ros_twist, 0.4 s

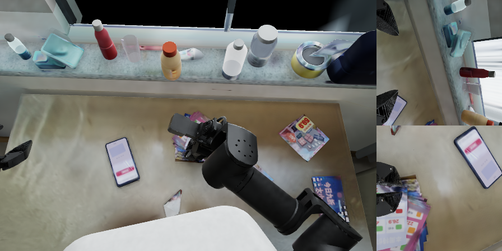R 395 1 45, 7 37 -93, 97 -23 -1, 8. L 374 444 236, 74 -32 -59, -39 -92 1, 92. Camera 159 -12 895, 36 2 -93, 5 -100 0

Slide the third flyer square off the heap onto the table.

right_twist: {linear: {x: 0.001, y: -0.002, z: 0.001}, angular: {x: 0.00, y: 0.00, z: 0.00}}
right_gripper: {position: 0.000}
left_twist: {linear: {x: 0.000, y: 0.000, z: 0.000}, angular: {x: 0.00, y: 0.00, z: 0.00}}
left_gripper: {position: 0.092}
